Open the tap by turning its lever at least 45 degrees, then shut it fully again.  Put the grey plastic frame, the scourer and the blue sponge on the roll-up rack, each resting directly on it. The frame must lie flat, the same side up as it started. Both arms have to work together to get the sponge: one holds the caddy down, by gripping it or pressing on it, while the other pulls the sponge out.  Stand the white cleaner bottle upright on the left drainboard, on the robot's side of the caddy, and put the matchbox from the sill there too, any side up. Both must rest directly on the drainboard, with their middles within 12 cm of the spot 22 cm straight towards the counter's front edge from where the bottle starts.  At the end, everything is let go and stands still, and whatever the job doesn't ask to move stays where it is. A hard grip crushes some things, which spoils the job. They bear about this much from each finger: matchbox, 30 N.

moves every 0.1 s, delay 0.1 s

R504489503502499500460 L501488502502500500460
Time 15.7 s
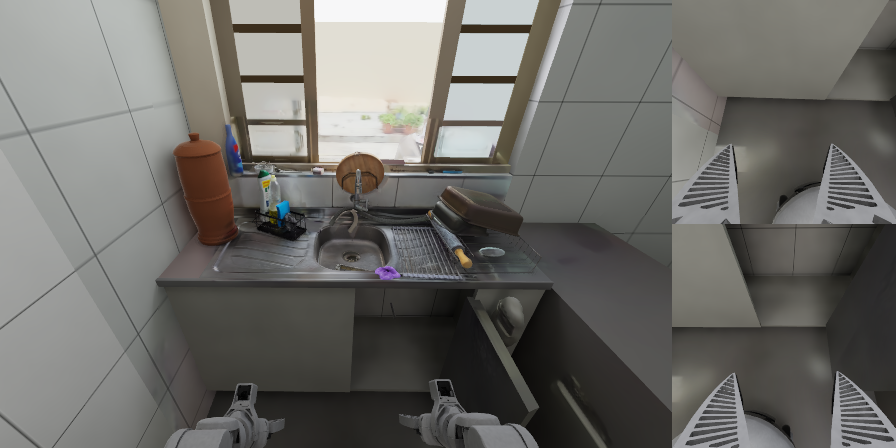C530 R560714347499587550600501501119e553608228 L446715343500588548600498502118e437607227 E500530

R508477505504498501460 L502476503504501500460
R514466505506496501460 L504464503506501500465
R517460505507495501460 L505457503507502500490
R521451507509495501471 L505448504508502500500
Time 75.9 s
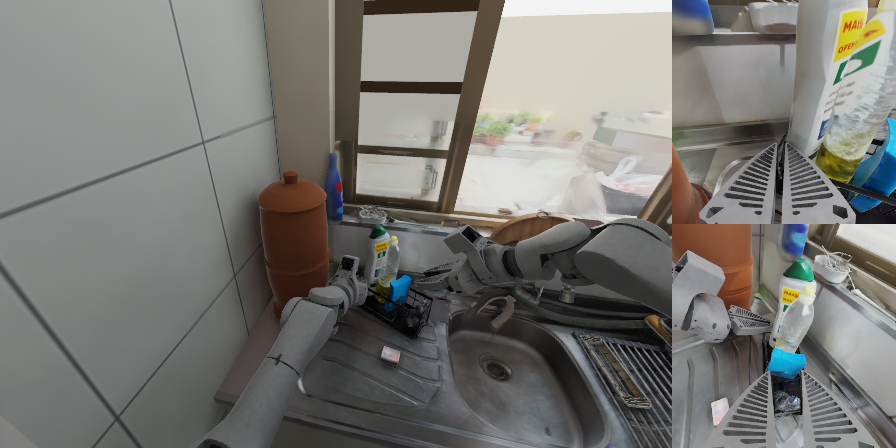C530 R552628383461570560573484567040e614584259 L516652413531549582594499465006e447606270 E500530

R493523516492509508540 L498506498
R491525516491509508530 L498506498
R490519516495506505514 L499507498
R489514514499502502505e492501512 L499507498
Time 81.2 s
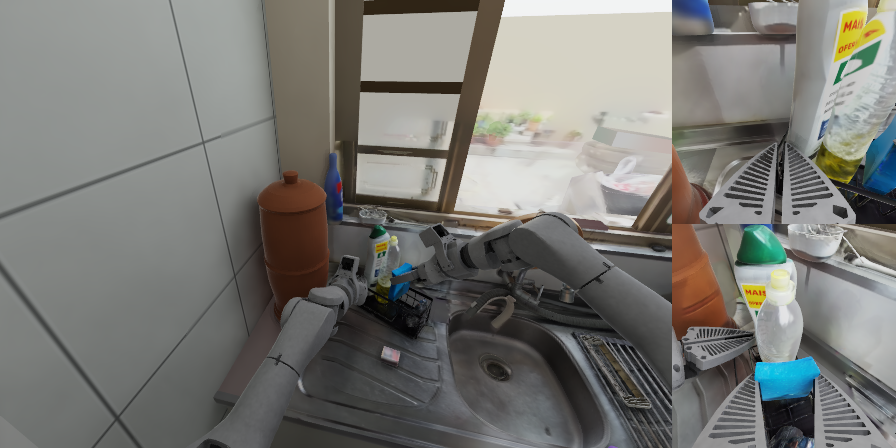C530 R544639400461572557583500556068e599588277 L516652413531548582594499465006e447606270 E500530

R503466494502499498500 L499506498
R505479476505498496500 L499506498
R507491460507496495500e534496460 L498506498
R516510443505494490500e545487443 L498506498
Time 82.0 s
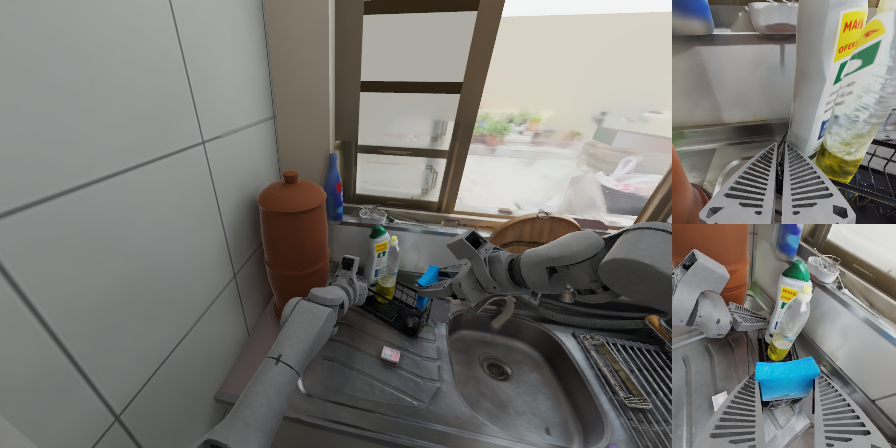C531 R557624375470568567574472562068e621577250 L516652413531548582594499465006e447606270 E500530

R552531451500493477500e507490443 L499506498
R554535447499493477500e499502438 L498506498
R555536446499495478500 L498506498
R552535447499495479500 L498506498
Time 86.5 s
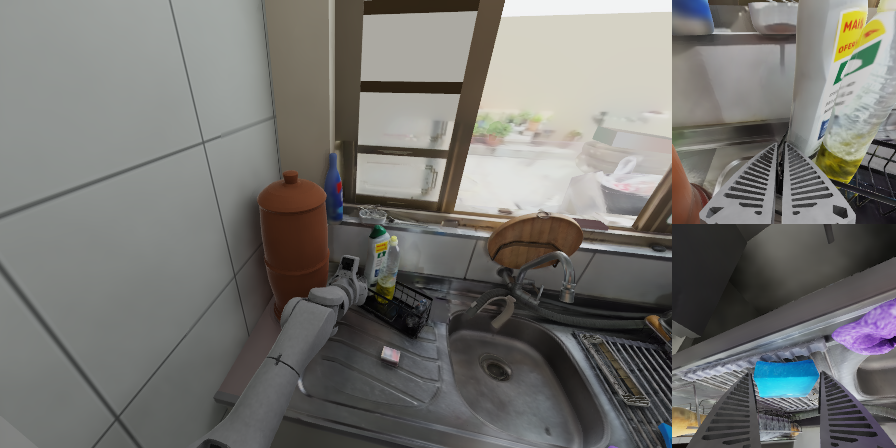C531 R671672299546569555424499565084e625546197 L516652413531548582594499465006e447606270 E500530

R489476487499501501500 L498506498
R485470485499502502500 L498506498
R476473496503505509471 L499506498
R468479507506509516471e488499479 L499506498
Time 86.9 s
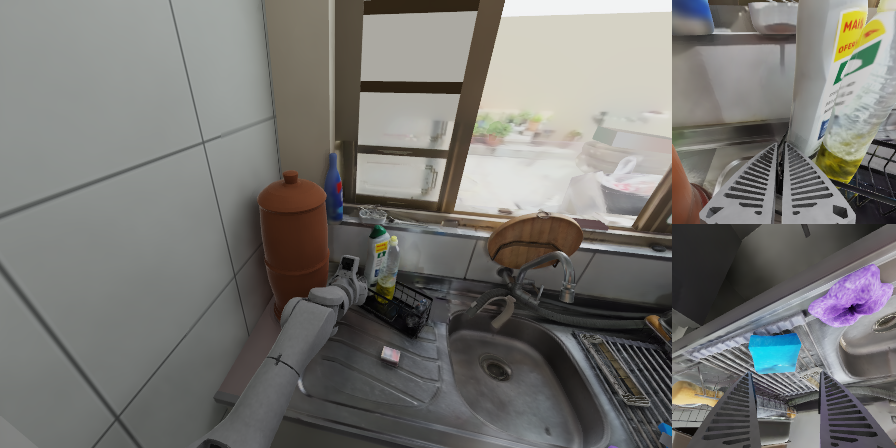C531 R665660299545570556425495566075e622541191 L516652413531548582594499465006e447606270 E500530

R463482520508511520489e490509485 L498506498
R463482531510512521500 L498506498
R462482535510512522500 L499506498
R462482535510512522500 L499506498
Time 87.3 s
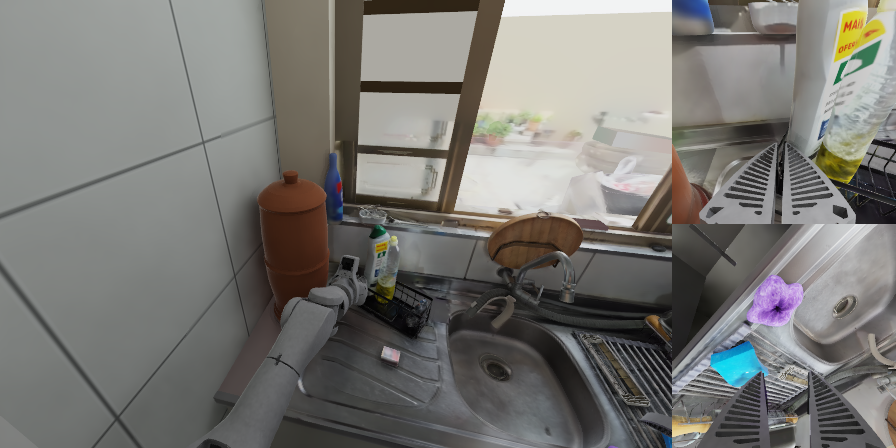C531 R651654307533575557443467576054e619543186 L516652413531548582594499465006e447606270 E500530

R461482536510513521500 L498506498
R461482536510513521500 L498506498
R458483538508514522500 L499506498
R456484539506514522500 L499506498
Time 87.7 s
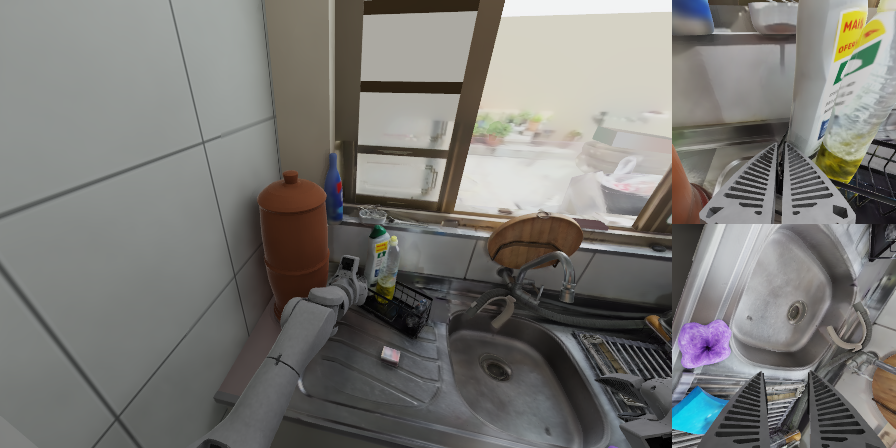C531 R634648321520576562474443578054e619551188 L516652413531548582594499465006e447606270 E500530

R452484543505514522500 L498506498
R451486543503514522500 L498506498
R450486546500513521500 L498506498
R450486546498512520500 L499506498
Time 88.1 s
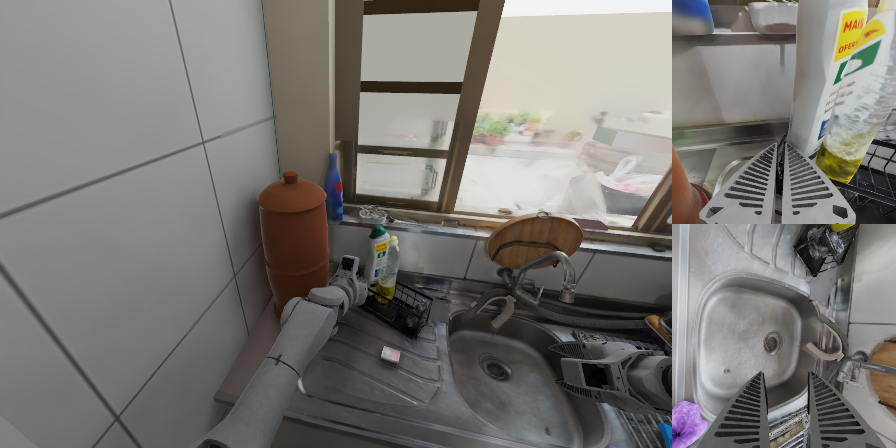C531 R613644335507578562512438578054e622562201 L516652413531548582594499465006e447606270 E500530

R450487547496512518500e511518575 L499506498
R452488548493511517500e509510583 L498506498
R454482554493511517500 L499506498
R455479558493511517500e501496593 L499506498
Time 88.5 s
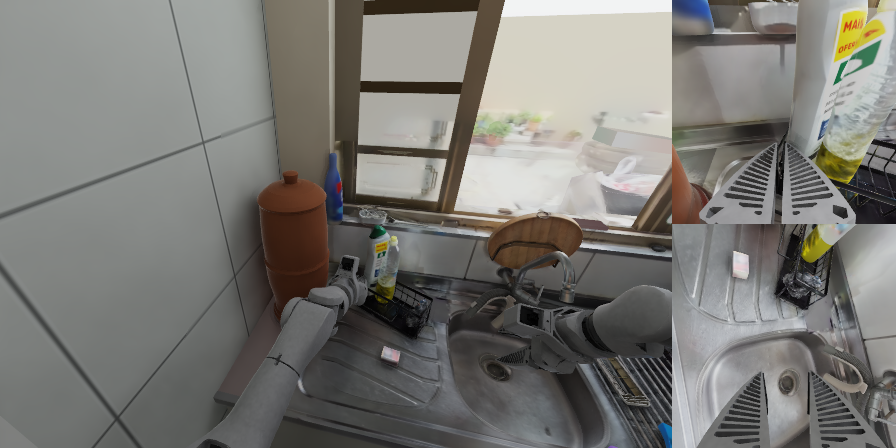C530 R593646346494585552538453580054e626569224 L516652413531548582594499465006e447606270 E500530

R454478561491512517500e486516595 L499506498
R444479567488514521500e470529603 L499507498
R434481571486514523500e459529610 L499507498
R424482577486512523500e450521615 L499506498
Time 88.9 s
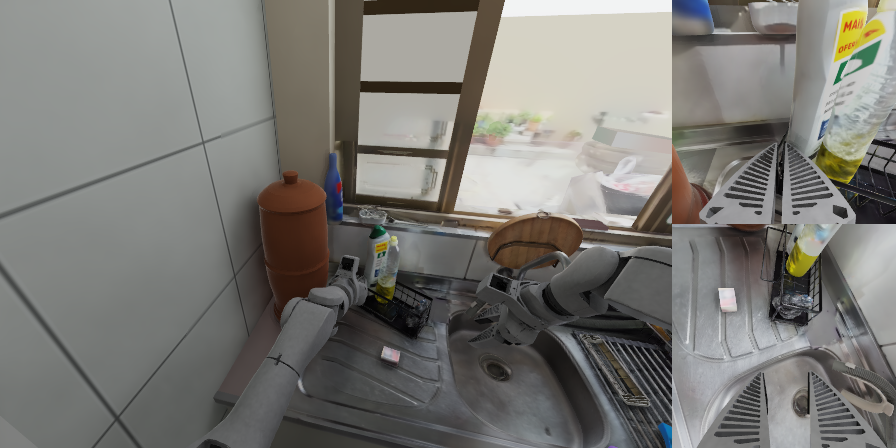C530 R581647358485589543556472578054e623573249 L516652413531548582594499465006e447606270 E500530

R430486577487507516500e449508610 L499506498
R443491573490502508500e450495599 L499506498
R465490563494499501500e460487576 L499506498
R483488549499498498500e473485549 L499506498
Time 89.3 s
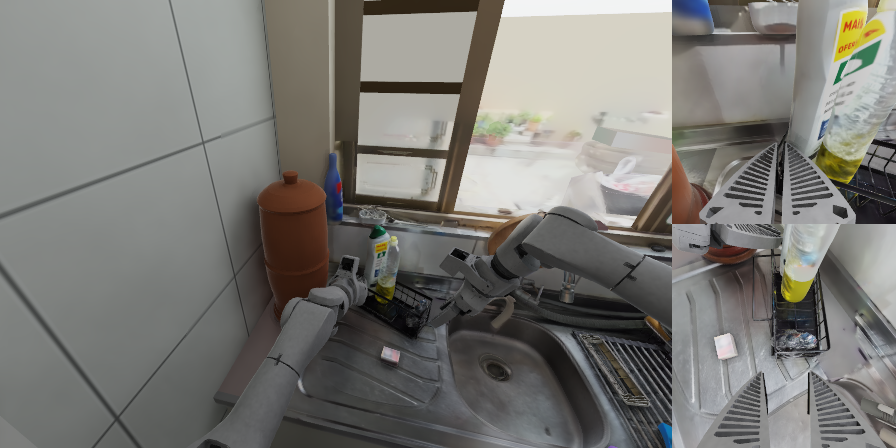C530 R564651375475592529565494576054e610578275 L515652413531548582594499465006e447606270 E500530

R494490526 L499506498
R499497508 L499506498
L499506498
R501502500 L499506498
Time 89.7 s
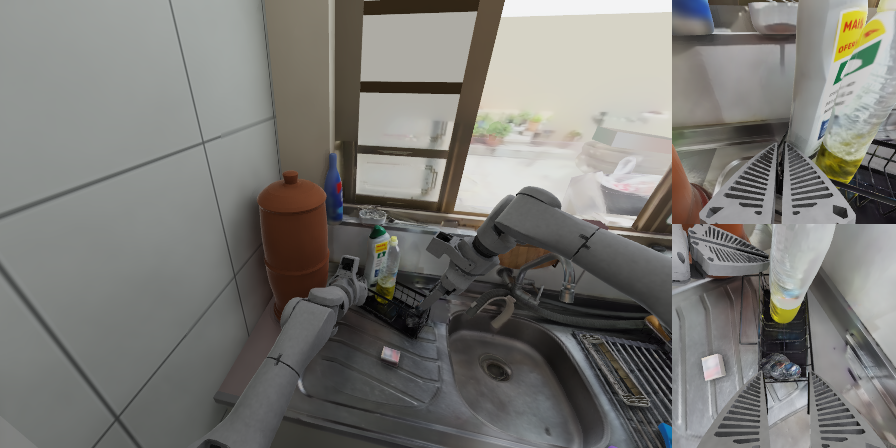C530 R561647385475592530564493576054e604575285 L516652413531548582594499465006e447606270 E500530

R501503499 L499506498
R500503499 L499506498
R500503499 L499506498
R500502499 L499506498
L499506498
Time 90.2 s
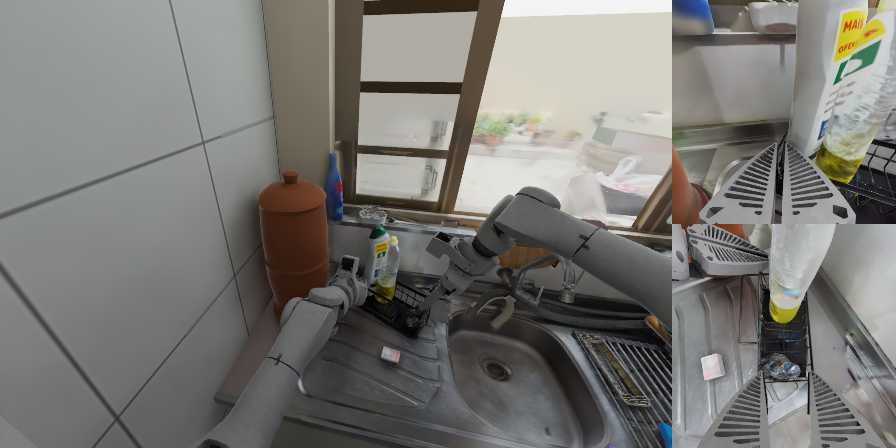C530 R561648385476592529564492577054e604575286 L516652413531548582594499465006e447606270 E500530

L499506498
L499506498
R499505501 L499506498
R499509502 L499506498
R498511503 L499506498
R499510502 L499506498
R499510502 L499506498
R499512502 L499506498
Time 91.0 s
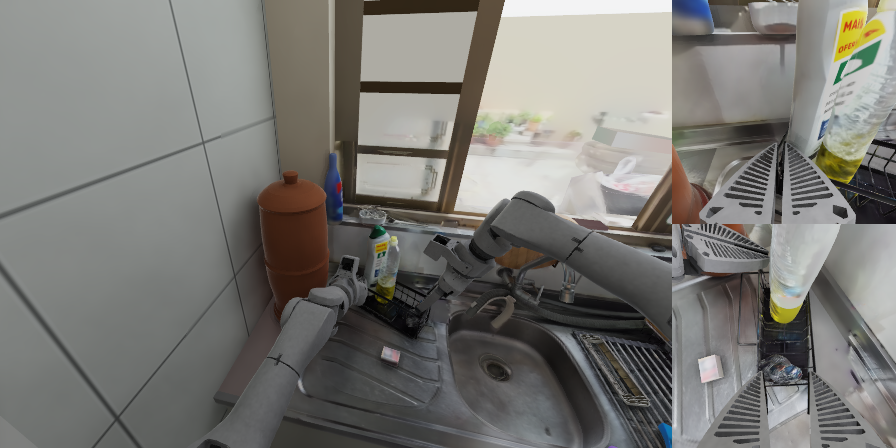C530 R560650386476592529564492577054e603576286 L516652413531548582594499465006e447606270 E500530

R499513502 L499506498
R499512503 L499506498
R499512503 L499506498
R498512503 L499506498
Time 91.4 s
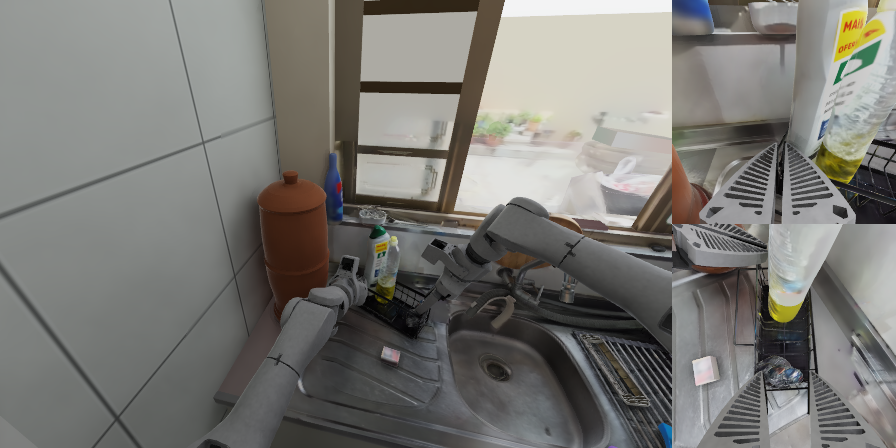C530 R559654387476592529564492577054e601577286 L516652413531548582594499465006e447606270 E500530

R499510502 L499506498
R499510502 L499506498
R499511503 L499506498
R499509501499501500495e499499503 L499506498
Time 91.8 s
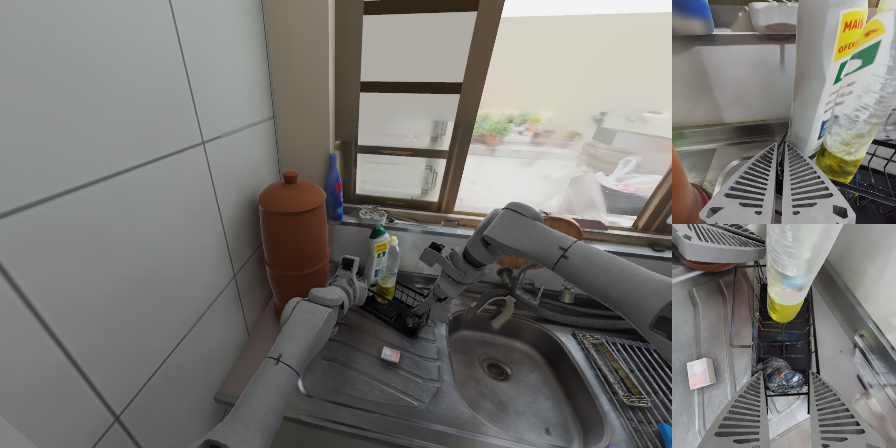C530 R559657388476592529564492577054e600578287 L516652413531548582594499465006e447606270 E500530

R500505500499501500495e501497502 L499506498
R500498503500500501494 L499506498
R501498503501500501494 L499506498
R500499501500501500494 L499507498
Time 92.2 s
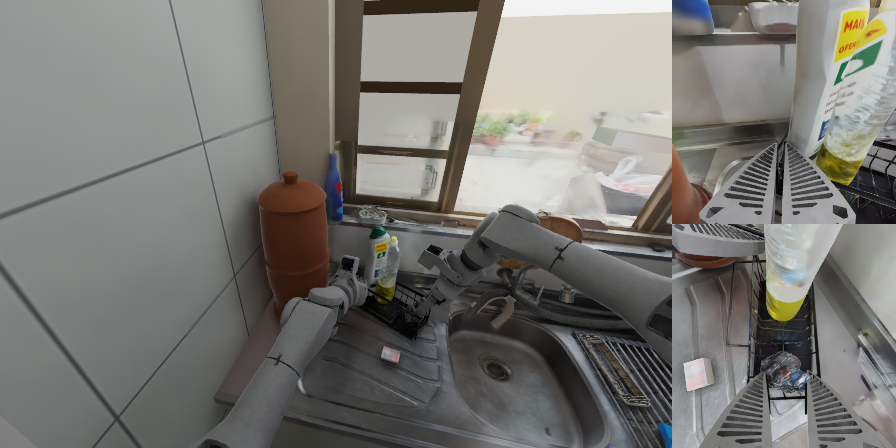C530 R558659388476593529564493577046e599578287 L516652413531548582594499465006e447606270 E500530

R500500500500501500494 L499507498
R499500501500500501494 L499507498
R499500501500500501494 L499506498
R501501500500500500494 L499506498
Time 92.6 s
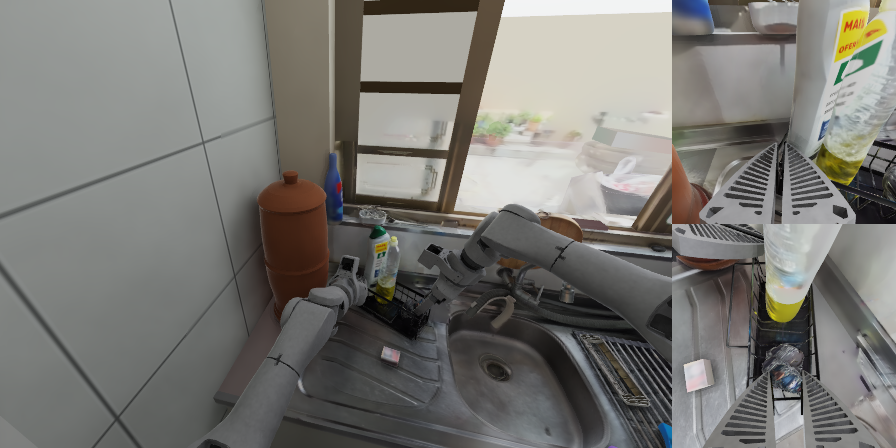C530 R558659388476592529564493576035e600578287 L516652413531548582594499465006e447606270 E500530

R501501500500500500494 L499506498
R500501500500500500494 L499506498
R500502500500500500494 L499506498
R500502500500500500494 L499506498
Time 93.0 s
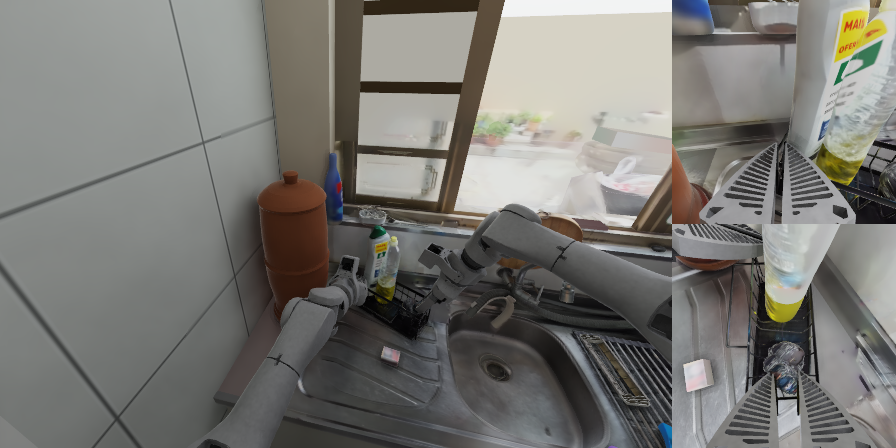C530 R558659388476592529564493576025e600578287 L516652413531548582594499465006e447606270 E500530

R500501500500500500494 L499506498
R500501500500500500494 L499506498
R500501500500500500494 L499506498
R500501500500500500495 L499506498
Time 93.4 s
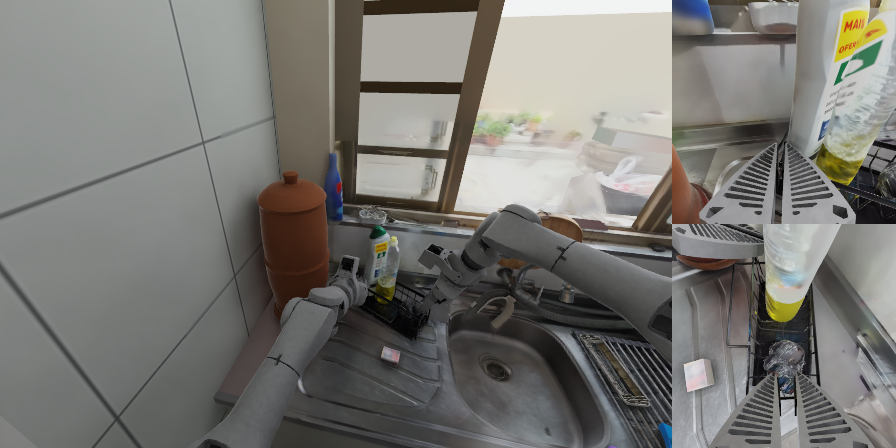C530 R558659388476592529564493576019e600578287 L516652413531548582594499465006e447606270 E500530

R500501500500500500495 L499506498
R500501501499500500507 L499506498
L499506498
L499506498
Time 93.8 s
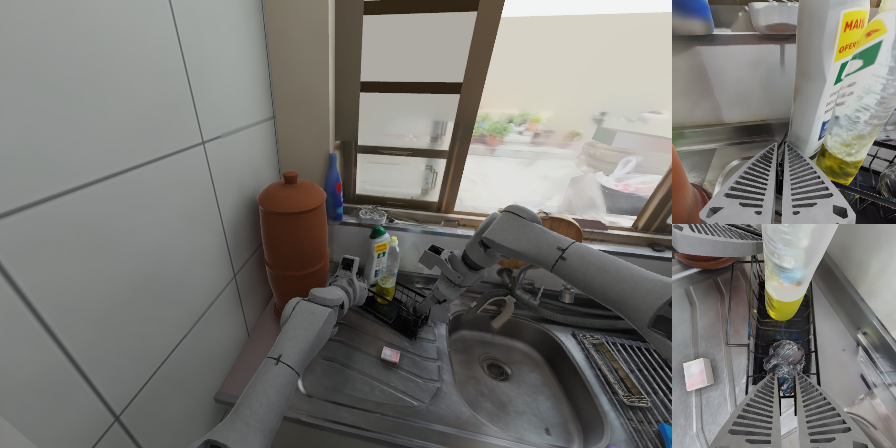C530 R559659388476593529564493576019e600578287 L516652413531548582594499465006e447606270 E500530

L499506498
L499506498
L499506498
L499506498
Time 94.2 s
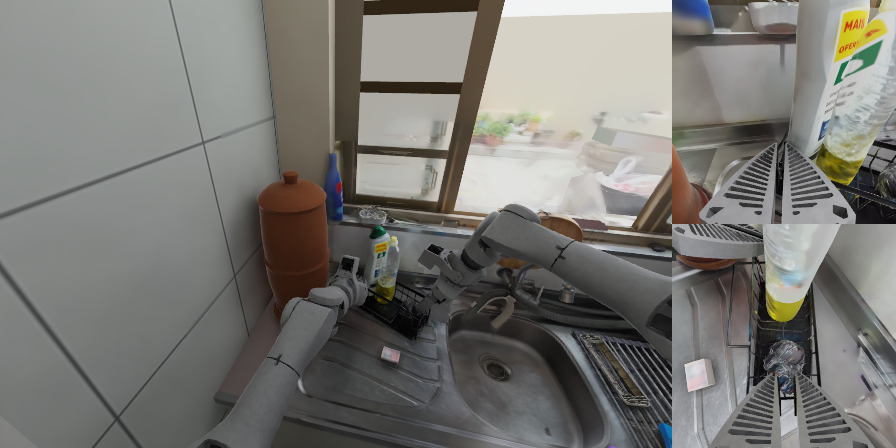C530 R558659388475593529564494576018e600578287 L516652413531548582594499465006e447606270 E500530

L499506498
L499506498
L499506498
L499506498
R500496500 L499506498
R499491501 L499506498
R499489501 L499506498
R500489501 L499506498
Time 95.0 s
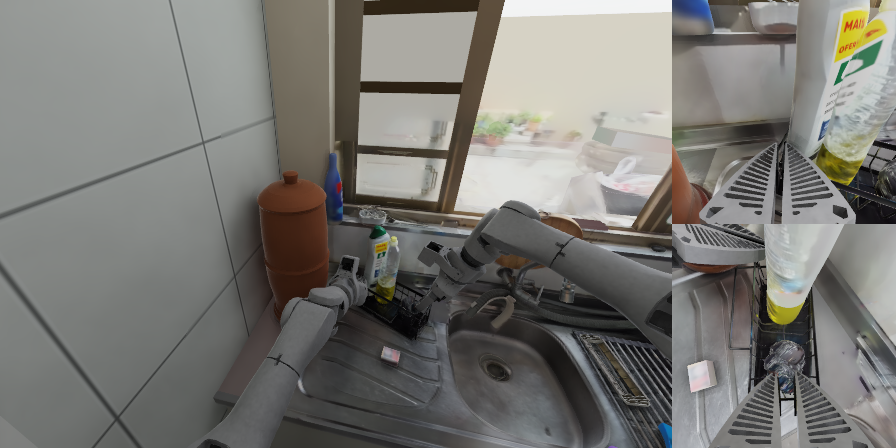C530 R558657388475593529564494577018e600577288 L516652413531548582594499465006e447606270 E500530

R501494501 L499506498
R501498501 L499506498
R502501500 L499506498
R502501499 L499506498
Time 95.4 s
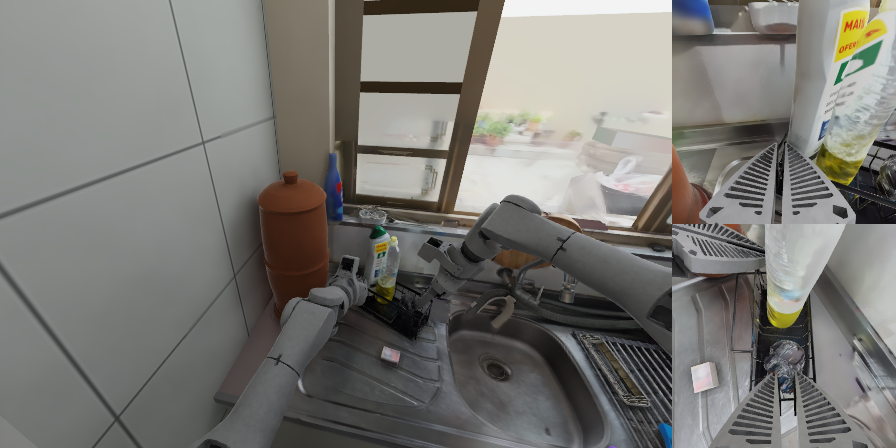C530 R557654388475593529564493577018e600576288 L516652413531548582594499465006e447606270 E500530

L499506498
L499506498
L499506498
L499506498
L499506498
L499506498
R499491500501500501500 L499506498
R499482501 L499506498
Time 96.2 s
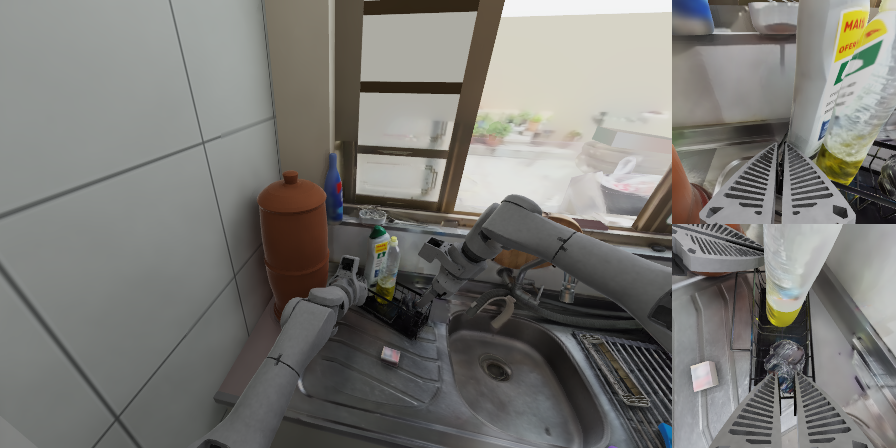C530 R558653388475592529564493576018e600576288 L516652413531548582594499465006e447606270 E500530

R499473500502500502500 L499506498
R498465502503500503500 L499506498
R499465499503501503500 L499506498
R498467494503502503500 L499506498
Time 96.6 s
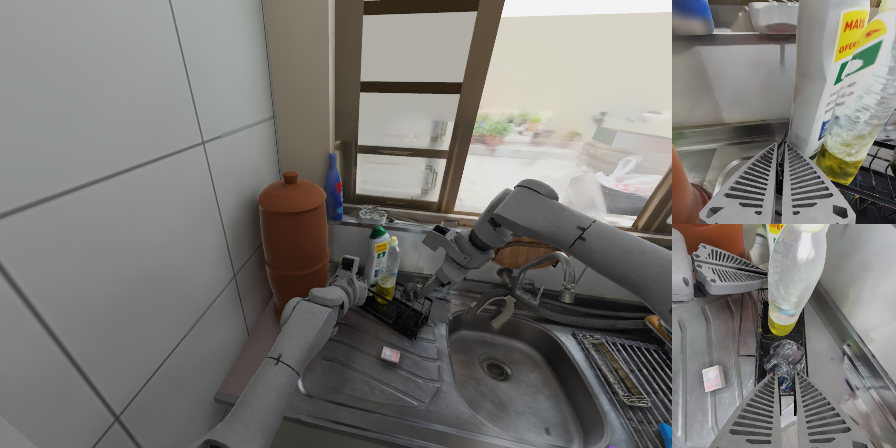C530 R557642388473591532564493576018e604573287 L516652413531548582594499465006e447606270 E500530

R496482476504508503500 L499506498
R495499458504513503500 L499506498
R500520437502515503500e527516447 L499498498e495499504
R512514436505519503500e529518431 L499489498e495498504
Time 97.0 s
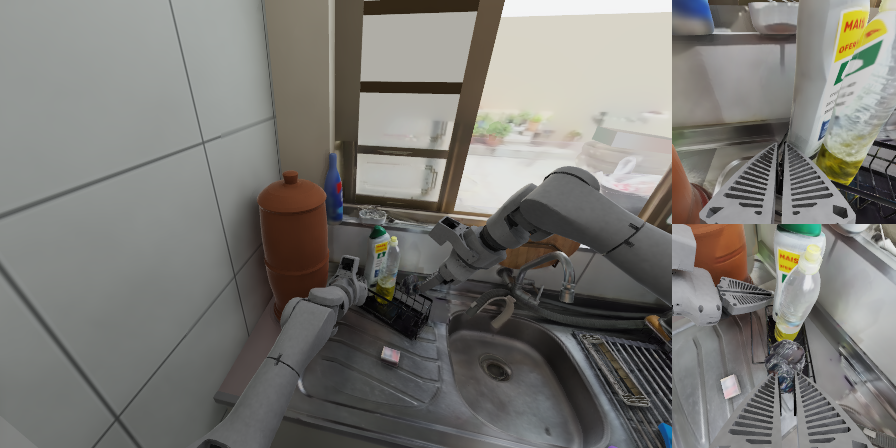C530 R554633381471586541573492568017e609576279 L516652413531549582594499465006e446606270 E500530

R531518431506521504500e539508408 L496481494
R547524426505522504500e542497386 L495475491
R562532429504520504500e533493380 L493477484
R569534434503518504507e518497381 L491478480
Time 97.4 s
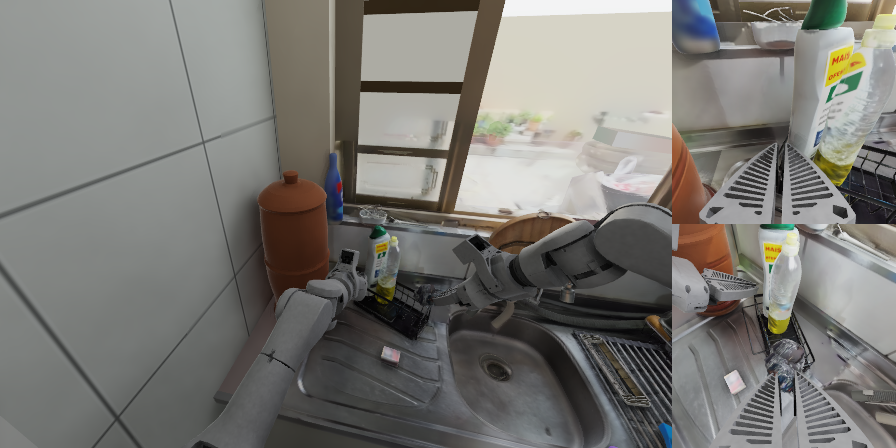C531 R563633369475580555585491552017e618579257 L514645409531550581594499465006e445607269 E500530

R574535437503517504500e505502382 L492477479500501500500
R582536439504516504500e494504384 L492477480
R586536440503516504500e485504390 L495474482502504499540
R587537442502516504500e479502402 L498473483503506498540
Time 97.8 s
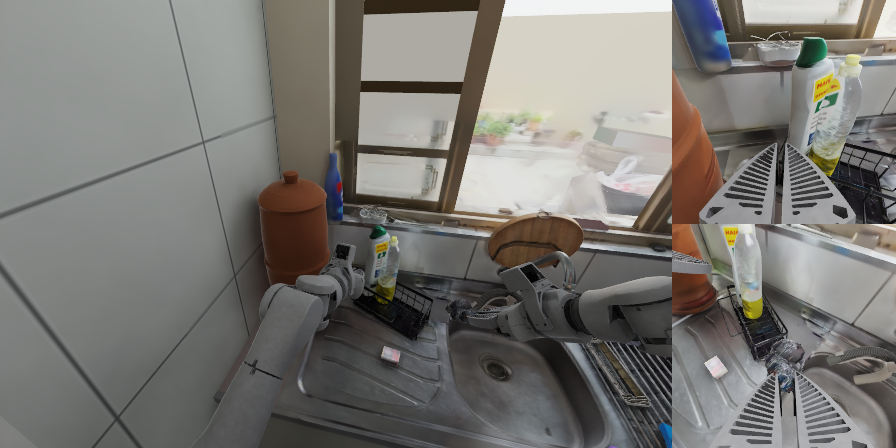C531 R583637358481574565593492537016e620581228 L512635401532549581593499463015e442609264 E500530

R577535448501515505500e477500424 L499472488505507497534
R562529461502513505500 L502470491506509497517
R558518475504512503500 L504469495507510497508
R560514479504513502500 L505468499508510497500
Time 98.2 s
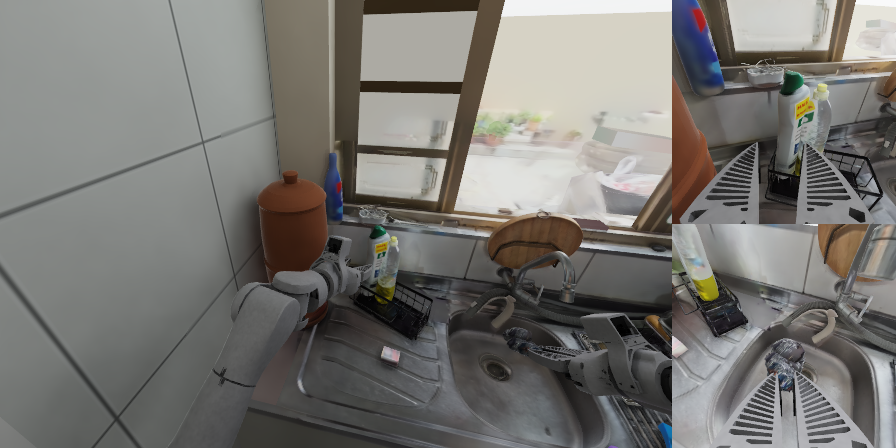C531 R612647343489569571598496519016e612582201 L513624396544542579588498453055e434609262 E500530

R562511482504513502500 L506477505505506498500
R562509484504513502500 L505486510503502499500
R563508486503514501500 L505492507
R563507488503515500500e486516502 L504495502
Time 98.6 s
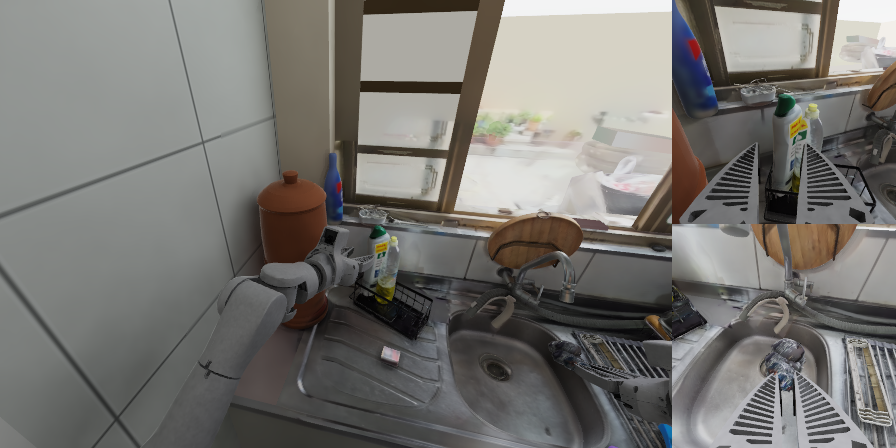C531 R636651336501565576600498501016e607584195 L515617398550537579584500447056e429607264 E500530

R564503493504515500500e487519507 L503497501
R563502495505516500500 L502497501
R563501496505516499500 L502497500
R564500496504516499500 L502498500
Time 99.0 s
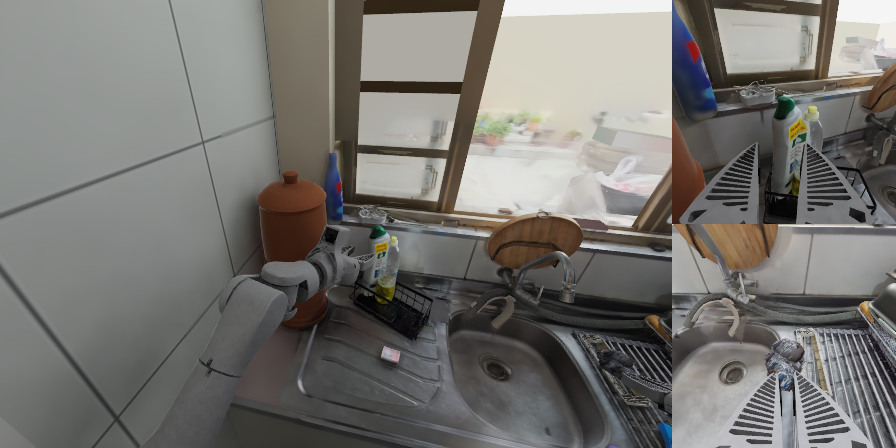C531 R661653333517562577598499480016e603589197 L515616398550536579584500446056e429607264 E500530

R562501497504515499507
R557502498504514499500
R542507498503510499500
R528512499502506500500
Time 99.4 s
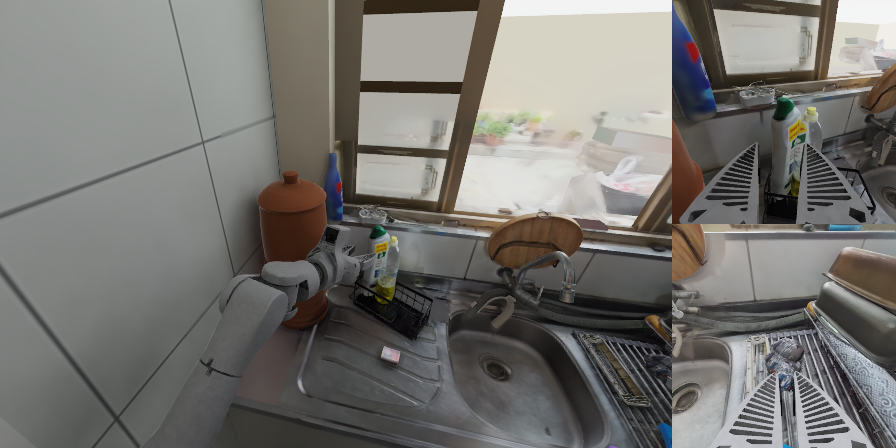C531 R683654331531559575592499462015e603593203 L515616398550536579584499446056e430607264 E500530

R519515500502503500500
R513516502502502499500
R509518501
R506520501
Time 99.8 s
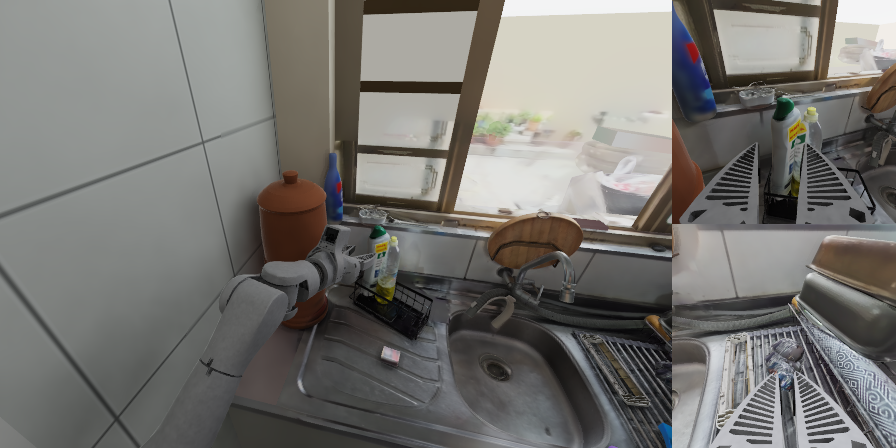C531 R692661330536557574590499457015e602596208 L516616398550536579584499446056e430607264 E500530

R505519500
R504516501
R503508501
R501501502
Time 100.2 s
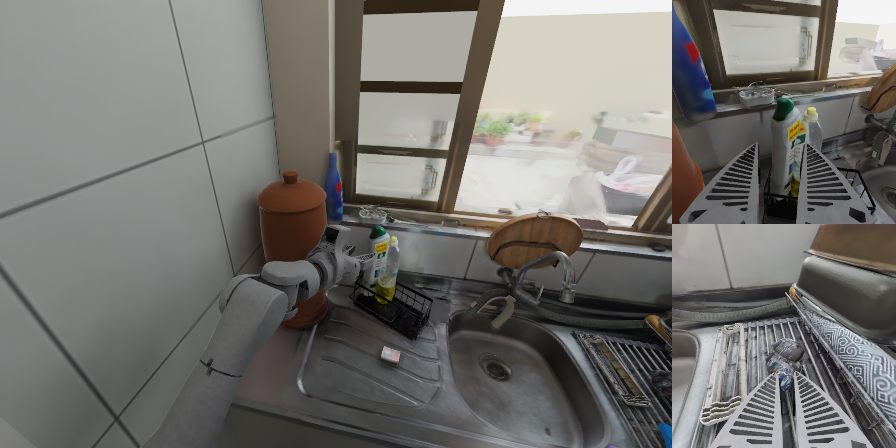C531 R694669330537557574590499456015e601598212 L516616398550536579584499446056e430607264 E500530

R500500501
R500500501
R500500501501500500529 L504502507
R500500501501500500529 L509503514500501499500
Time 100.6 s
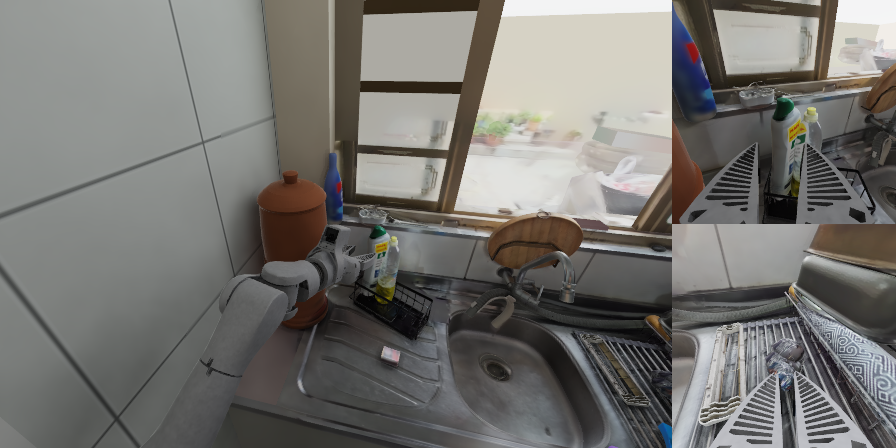C531 R694669330537556574590500456021e601598212 L516616398551536578584499446056e430607265 E500530

R500501500500500500516 L512506520
L513508523501501500500
R497494496 L511508521
R494487491501500499500 L508508520
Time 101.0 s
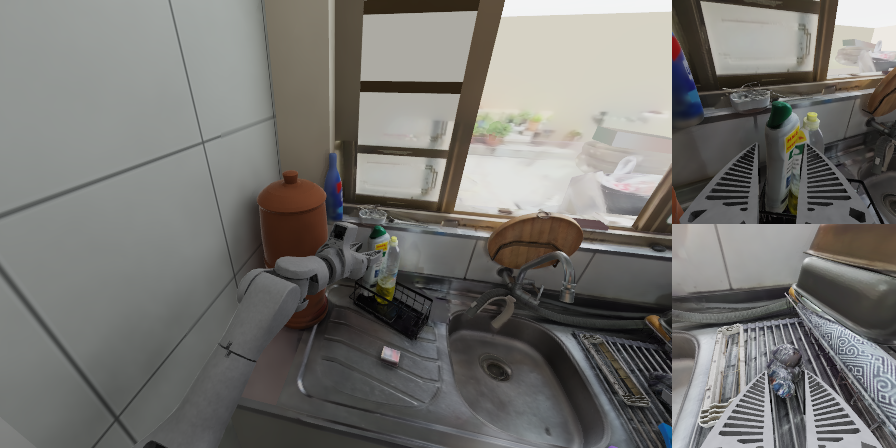C531 R693668331536556575590500456043e601598211 L522618406553535578583499444056e433605270 E500530

R491480480502500499500 L507507516
R486477474 L505505513
R483475470500499500500 L501503508500499501491
R480474470499497500500 L498502503500499501491
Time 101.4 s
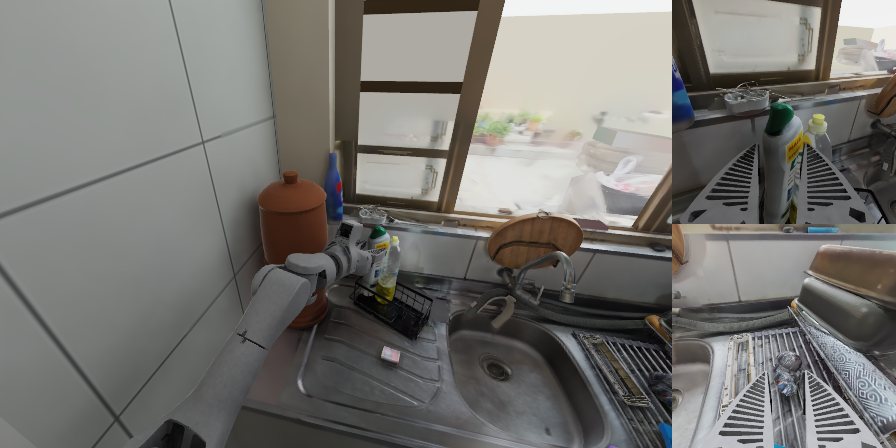C531 R689658325537553577590499457043e598595201 L525620411553534578583499444054e435603275 E500530

R479474469498495501500 L497503502500499501483
R477474470497493502500 L497503501500499501483
R482482477497494501500 L497503501499499500483
R488490483498496501500 L497504501499500500483
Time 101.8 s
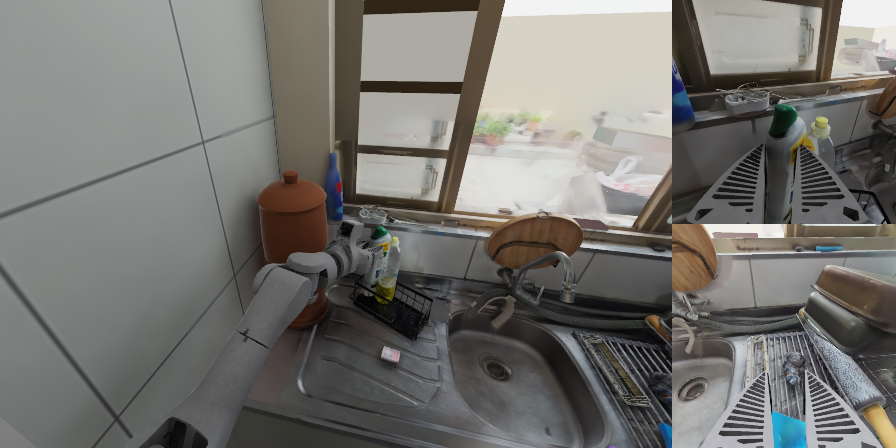C531 R682646316531554578593499463043e597589189 L525620411552534578583499445038e435603275 E500530

R494496491 L498503501500500500483
R498500495 L498503500500500501491
R499501498 L498503500500500501491
R499500498 L499502500500500500491
